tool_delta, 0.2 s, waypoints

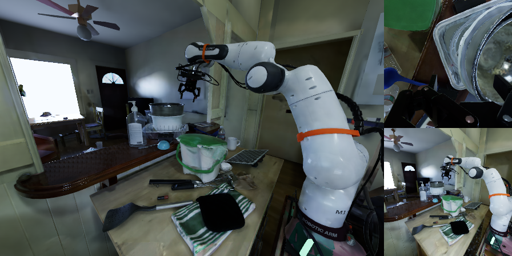R -32 63 918, -20 98 8, -94 -22 27, 88. Camera 325, 0 27 96, 100 -2 0

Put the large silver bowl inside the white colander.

R518483475500502501501
